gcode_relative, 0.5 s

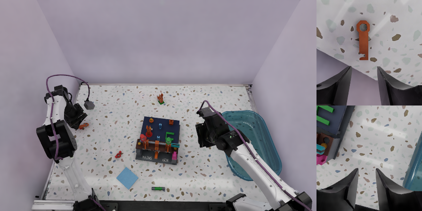R 277 -179 181, 55 18 -82, 30 -95 -1, 29. L 412 480 69, 11 -12 -99, -76 -66 0, 45. Camera -94 14 996, 56 1 -83, 1 -100 -1

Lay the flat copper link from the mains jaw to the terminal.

T1 G91 G1 X0.0 Y0.0 Z0.0 A0.0 B0.0 C0.0 S30.0
T2 G91 G1 X1.7 Y-1.9 Z-16.0 A0.0 B0.0 C0.0 S45.4
